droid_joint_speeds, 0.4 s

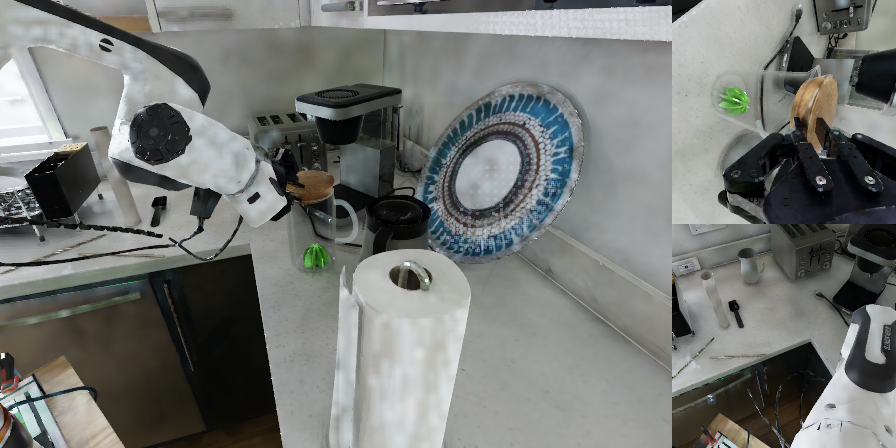R joints 28 -22 -37 -143 68 168 -3, 572 -96 215, 78 25 -57, 55 17 82, 24. Camera 145 -569 514, 65 56 -51, 64 -76 -2

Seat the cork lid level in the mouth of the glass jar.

[-0.06, -0.04, 0.04, -0.03, -0.10, -0.02, 0.09, 0.55]
